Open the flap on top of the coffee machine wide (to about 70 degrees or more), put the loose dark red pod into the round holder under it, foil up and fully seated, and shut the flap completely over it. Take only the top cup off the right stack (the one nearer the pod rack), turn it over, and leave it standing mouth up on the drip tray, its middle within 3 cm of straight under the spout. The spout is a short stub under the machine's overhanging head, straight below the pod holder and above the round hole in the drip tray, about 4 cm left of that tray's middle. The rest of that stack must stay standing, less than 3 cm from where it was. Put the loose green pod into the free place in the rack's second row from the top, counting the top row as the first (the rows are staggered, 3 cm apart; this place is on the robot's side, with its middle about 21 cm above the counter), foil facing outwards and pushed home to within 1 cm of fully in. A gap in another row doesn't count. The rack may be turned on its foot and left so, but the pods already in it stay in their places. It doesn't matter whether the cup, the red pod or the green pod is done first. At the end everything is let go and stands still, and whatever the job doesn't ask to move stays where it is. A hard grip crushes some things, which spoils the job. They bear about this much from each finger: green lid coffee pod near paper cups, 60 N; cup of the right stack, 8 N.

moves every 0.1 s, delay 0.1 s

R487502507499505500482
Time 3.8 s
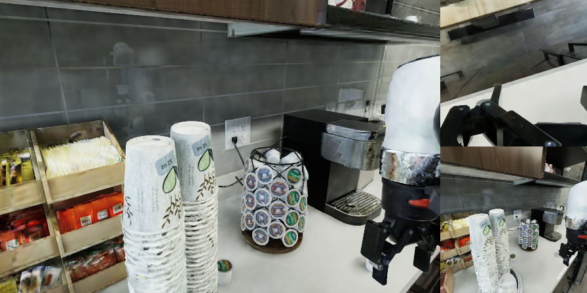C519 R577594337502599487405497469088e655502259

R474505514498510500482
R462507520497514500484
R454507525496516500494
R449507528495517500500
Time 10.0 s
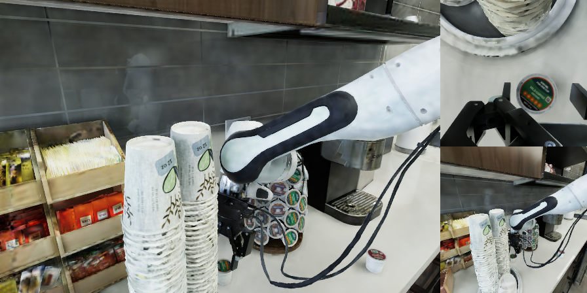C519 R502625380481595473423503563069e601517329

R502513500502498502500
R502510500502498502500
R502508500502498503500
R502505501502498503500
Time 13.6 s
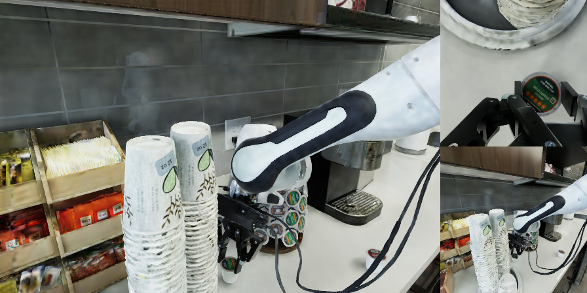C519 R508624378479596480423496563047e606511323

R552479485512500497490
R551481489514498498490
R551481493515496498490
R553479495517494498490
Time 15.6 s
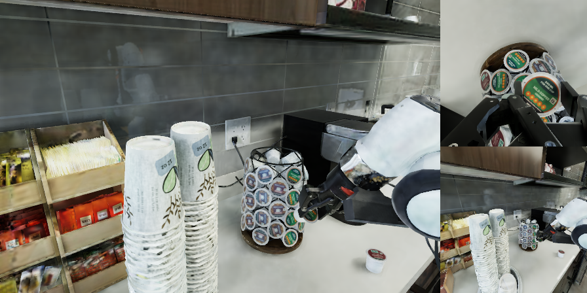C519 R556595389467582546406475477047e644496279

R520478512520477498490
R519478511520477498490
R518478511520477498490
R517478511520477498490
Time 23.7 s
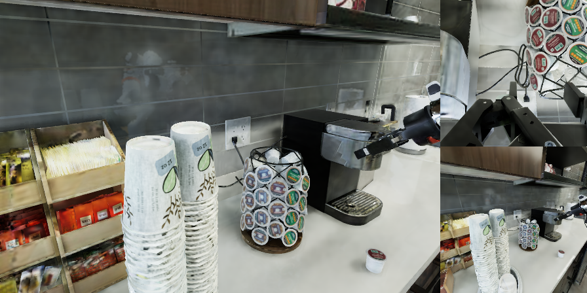C519 R594563410447561559424498435057e684511275

R544495517504503499500
R549495521505503500500
R541495518504503500500
R542495519506503501500
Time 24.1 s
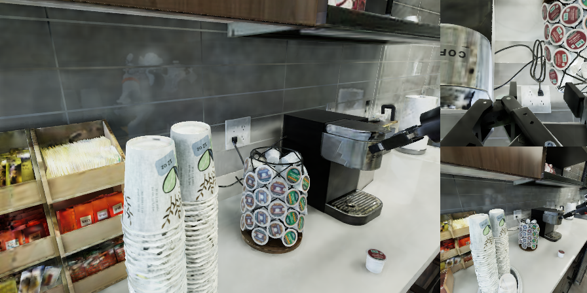C519 R605561414448558563422498437057e687514272

R543494521507503502500
R546495523508504502500
R539496520507503501500
R533496518506502501500
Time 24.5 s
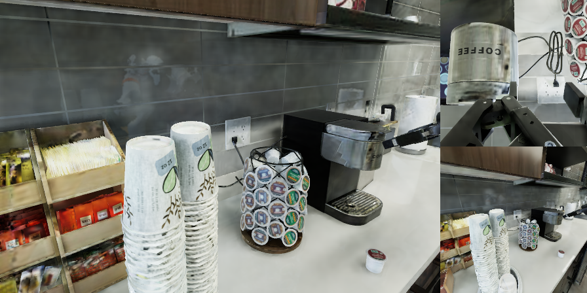C519 R616560419449552568419498441057e691517271

R528496517506501501500
R525496516505501501500
R523497515505501500500
R520497513504501500500
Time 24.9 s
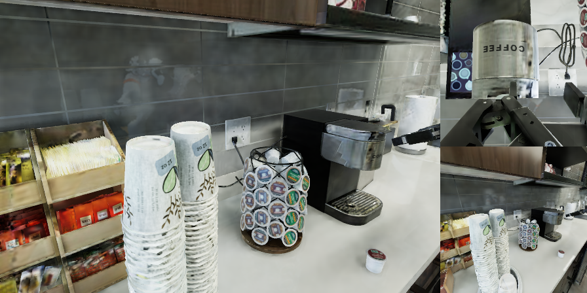C519 R624559423449547572418498443057e694520271

R517497512504501499500
R515498511503500499500
R515498511503500499500
R515498511503500499500
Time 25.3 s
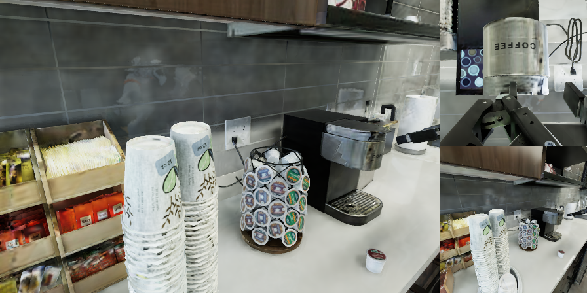C519 R627559424449544574417498444057e696522272

R515498511503500499500
R512499509503500498500
R510499508502500498500
R507499507502500497500
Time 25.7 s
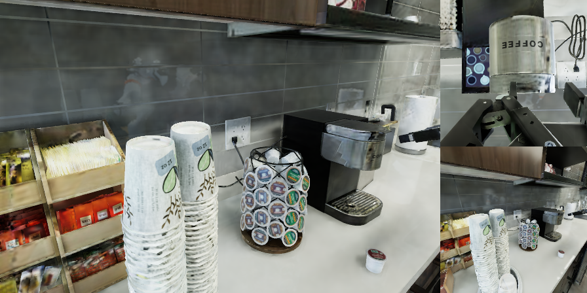C519 R630558426449542575417497445057e698523272

R507499507502500497500
R506500507502500497500
R506500507501500497500
R506501506
R504501505
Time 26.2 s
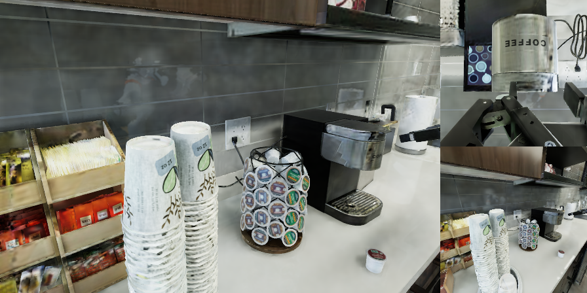C519 R631558426449542575417499445057e698523273

R503501503
R501502501
R500502500
R500502500
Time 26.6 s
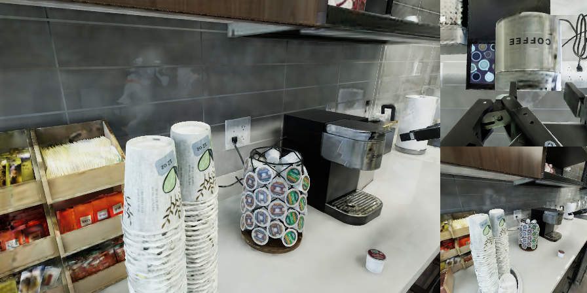C519 R631558427450542576417500445057e698523273

hold
hold
hold
hold
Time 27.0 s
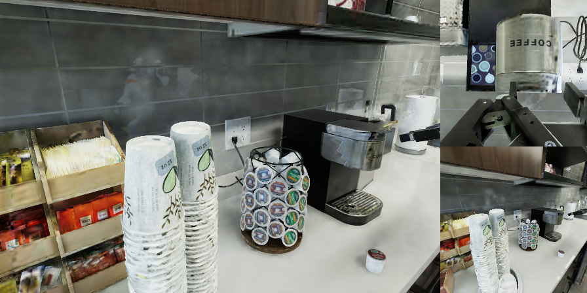C519 R632558428450542576417500445057e698523274

hold
hold
R496503506500500500462
R492507514500499501462
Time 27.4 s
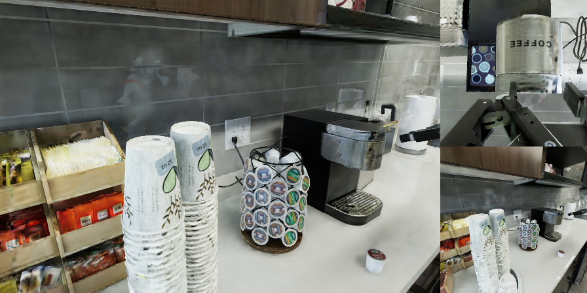C519 R632558428450543575417500445056e698523274

R488511521500499501465
R486513527501499501474
R486512529502500500484
R488511530502500500493
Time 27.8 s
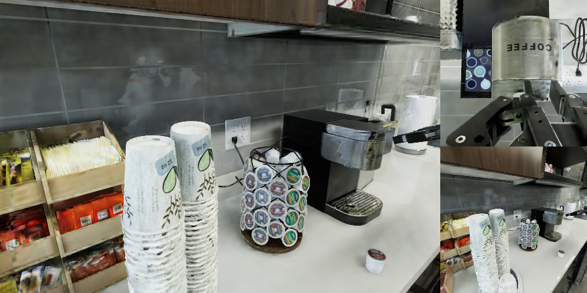C519 R628561432448543574418499443023e698522280

R492498524
R496485519
R499470515
R498461513
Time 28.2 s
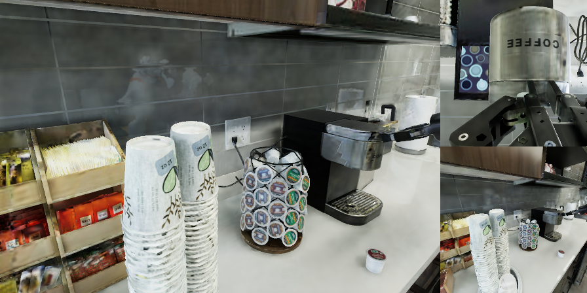C519 R624561438448543574419500442019e697520288

R494454514
R492449516
R489449519
R486450522
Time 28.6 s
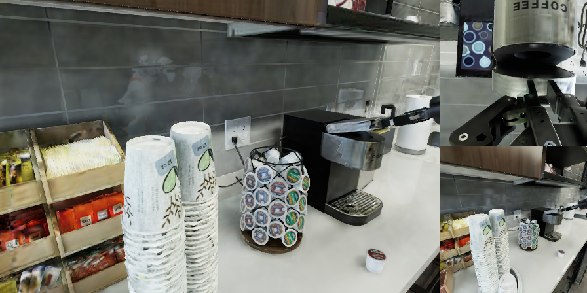C519 R624550441448542574419502442019e695518289

R483453525
R481455528
R479459532
R476462535
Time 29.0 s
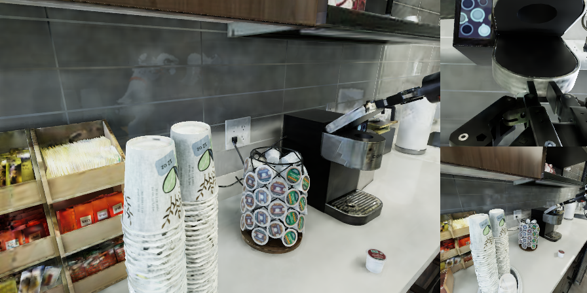C519 R620537447448542574419502442019e691515293

R475468539
R475473541499502502500
R483482533499503501500
R484488531498503501500
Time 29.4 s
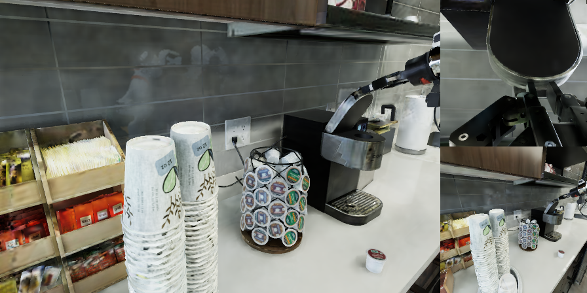C519 R612527456447542574419502441019e685512301

R487492528498503501500
R488493528498502502500
R490495524498502502500
R495497517498502502500
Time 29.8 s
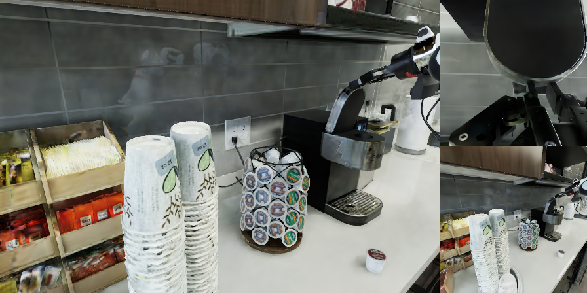C519 R607524463448542574419502442020e680510308

R499499511498502502500
R507494500498502502500
R512488491498502502500
R512489490498502502500
